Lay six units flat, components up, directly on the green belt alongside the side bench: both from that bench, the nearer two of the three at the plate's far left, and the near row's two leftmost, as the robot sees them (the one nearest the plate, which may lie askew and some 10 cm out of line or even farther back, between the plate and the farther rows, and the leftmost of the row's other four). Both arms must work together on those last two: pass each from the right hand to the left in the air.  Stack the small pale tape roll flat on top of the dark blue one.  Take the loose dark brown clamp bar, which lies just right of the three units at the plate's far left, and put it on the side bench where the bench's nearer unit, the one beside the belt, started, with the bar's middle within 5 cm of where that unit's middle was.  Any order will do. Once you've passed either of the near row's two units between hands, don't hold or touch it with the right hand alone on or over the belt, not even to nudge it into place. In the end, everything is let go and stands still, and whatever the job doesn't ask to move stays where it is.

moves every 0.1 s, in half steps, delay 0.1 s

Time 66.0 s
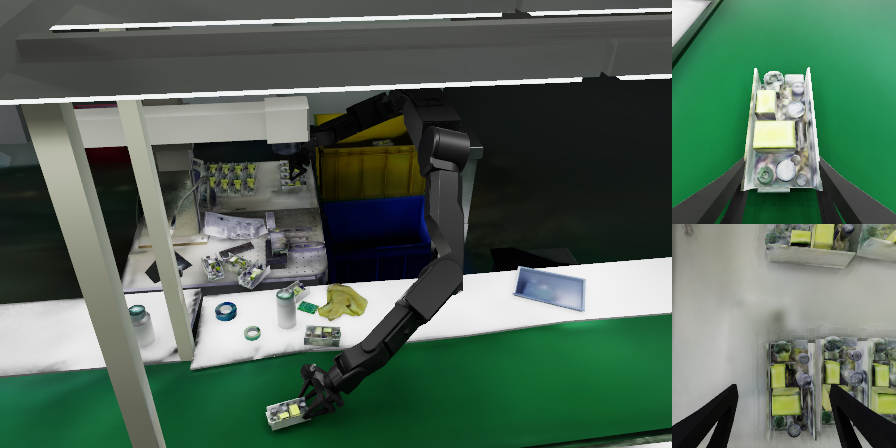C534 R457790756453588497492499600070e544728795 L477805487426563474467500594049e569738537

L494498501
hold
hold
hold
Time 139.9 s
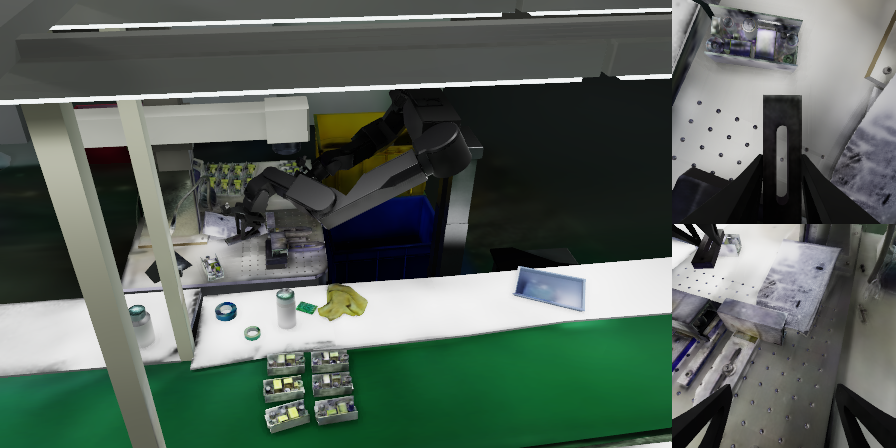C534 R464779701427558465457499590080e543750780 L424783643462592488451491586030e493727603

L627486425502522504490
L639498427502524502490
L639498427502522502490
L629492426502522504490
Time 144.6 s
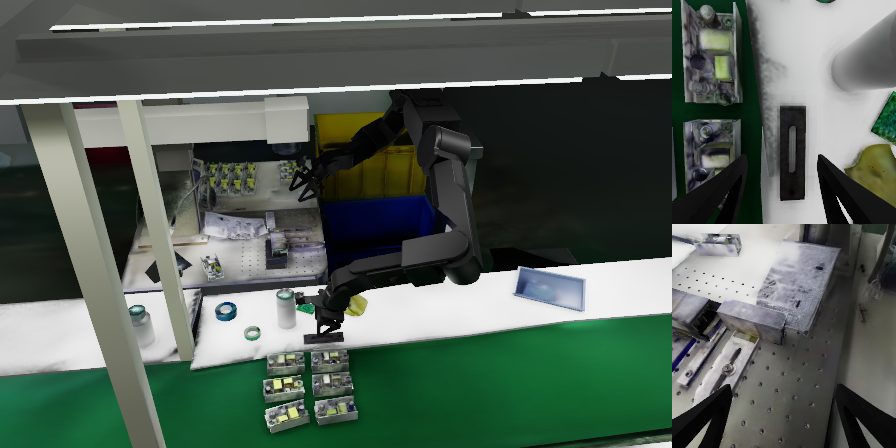C534 R464779701427558465457499590080e543750780 L486791547466594506492491599060e566709527

L365462441494488481516
L365482463496488476500
L369498502498490478500e356546561
L372500532500490482500e355530571
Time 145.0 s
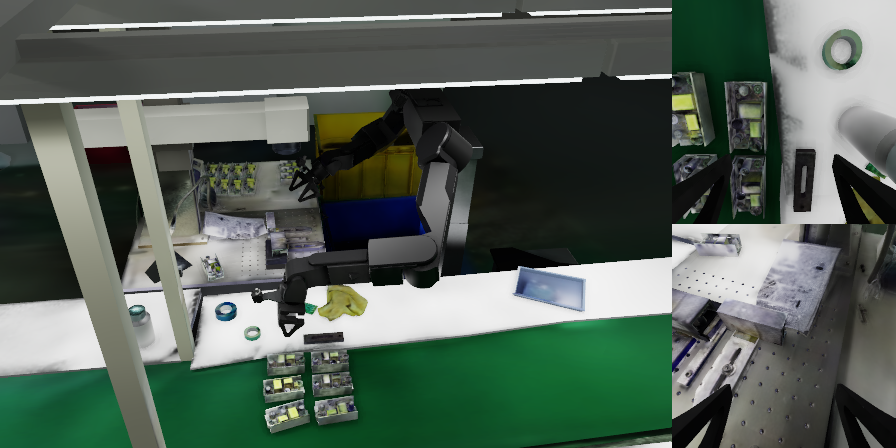C534 R464779701427558465457499590080e543750780 L466783540480598501489497599080e551715531

L394518558501492484500
L405528568499494488500
L447554555499494490500
L476570542499496492500
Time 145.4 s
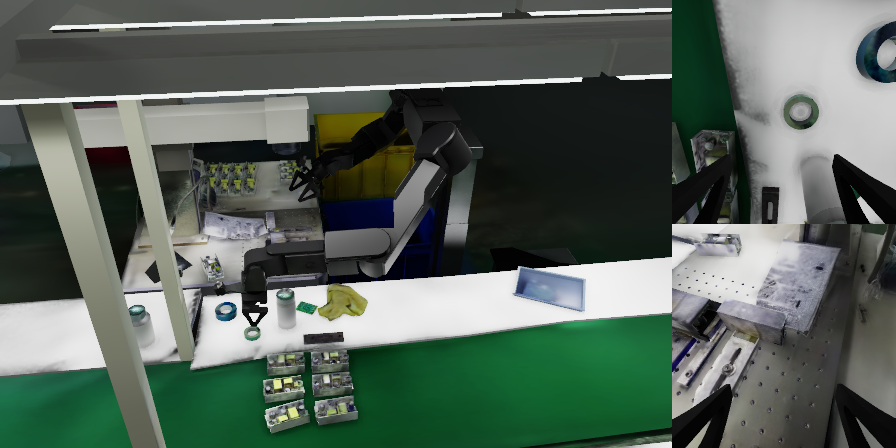C534 R464779701427558465457499590080e543750780 L441785553490600500485499599080e523721547

L502566520499496494500
L514556505
L518538500
L516526496e502500498
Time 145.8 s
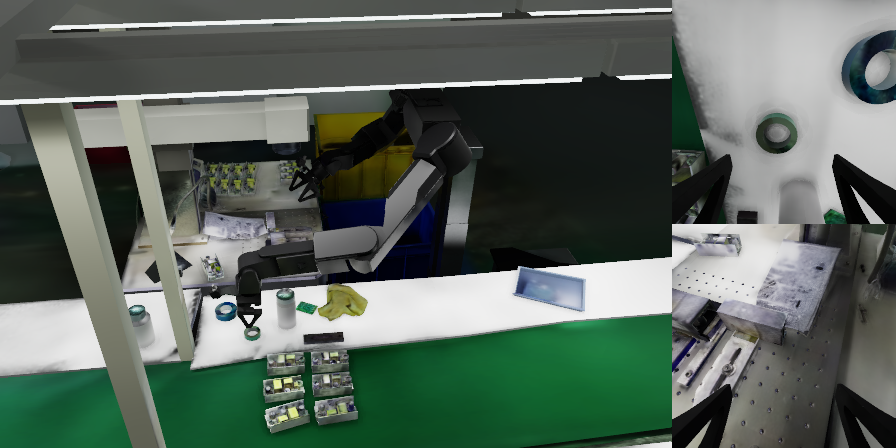C534 R464779701427558465457499590080e543750780 L438793558492600499483500599080e517724553

L510514501e500496498
L508508497
L501498492
L501498492
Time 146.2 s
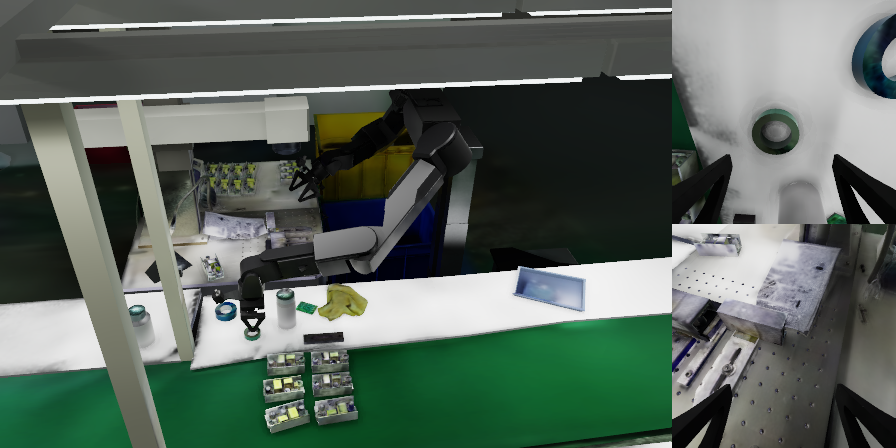C534 R464779701427558465457499590080e543750780 L440797558494600499484500599080e517724554

L501498494
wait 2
L500510498499502506500
L500520496499504510500
L507530495499504508500
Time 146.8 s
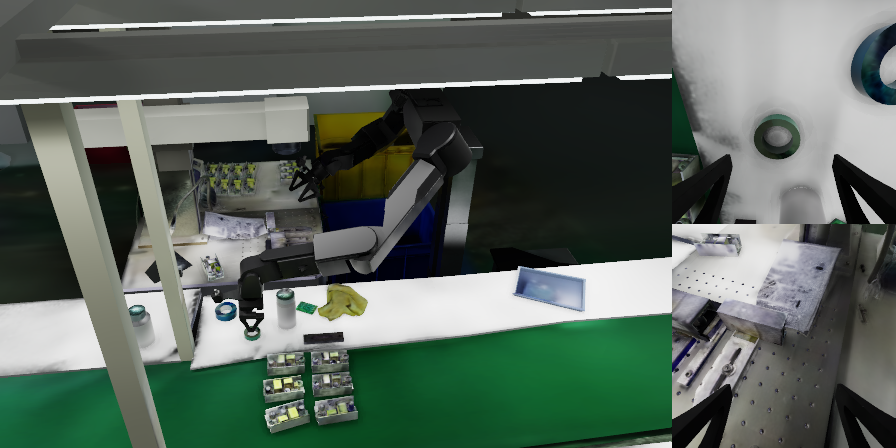C534 R464779701427558465457499590080e543750780 L438797558490599498484500599080e517725554

L517542494499504508500
L516548496499504506500
L516546496500504502500
L510540497
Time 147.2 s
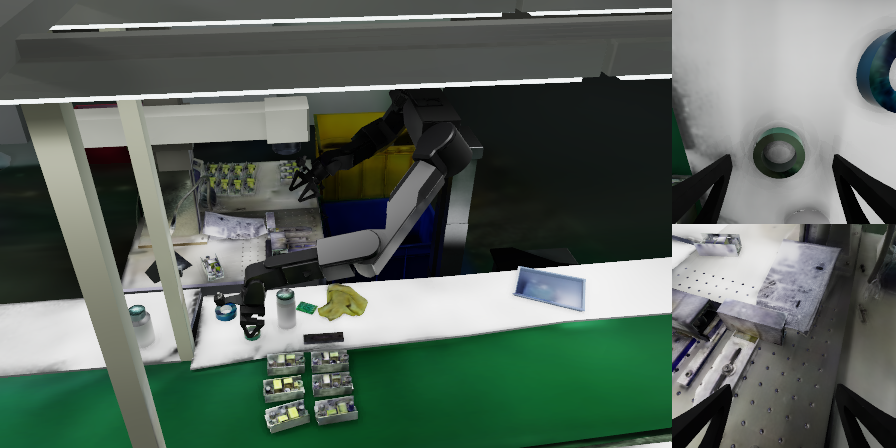C534 R464779701427558465457499590080e543750780 L437802557482598498487499599080e519727553

L510542497
L512536503
L511526511
L511518507
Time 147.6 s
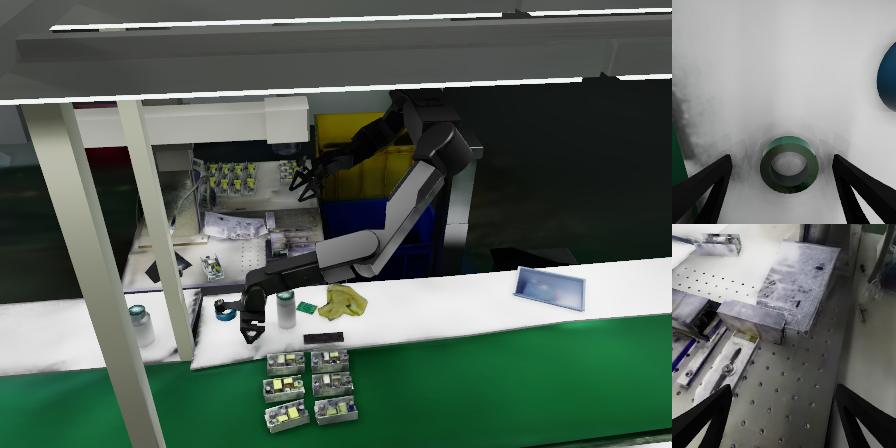C534 R464779701427558465457499590080e543750780 L437805555482598498486499599080e519728554

L512518505
L512516505
L512516505
L509514507
